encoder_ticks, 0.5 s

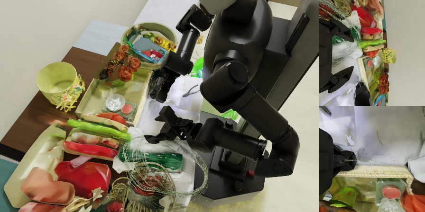R joints -46 -18 96 -104 -15 81 2, 346 -26 25, 40 3 -92, 91 8 40, 1. L joints 60 13 5 -143 10 25 1, 263 233 173, 80 -11 -59, -15 -99 -1, 92. Camera 14 756 1264, 19 -50 -84, -94 -35 0
1522,1838,3146,866,1881,2969,2065,1,2729,2200,2100,420,2166,2337,2058,92

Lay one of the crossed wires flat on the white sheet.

1607,1830,3138,847,1943,2990,1946,0,2729,2200,2100,420,2166,2337,2058,92
